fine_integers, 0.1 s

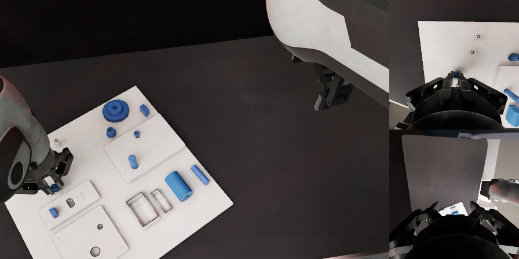R 339 -252 316, 2 -1 -100, -100 -3 -2, 85. L 384 216 39, 0 -1 -100, 43 -90 1, 13. Camera 1 -6 797, 51 -10 -85, -20 -98 0
33936,-25211,31560,-22476,21829,-383,8496,38445,21650,3859,30599,6850,50,1253

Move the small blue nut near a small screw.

33933,-25213,31557,-22477,21829,-383,8500,38017,21661,3834,30679,7005,-65,2639
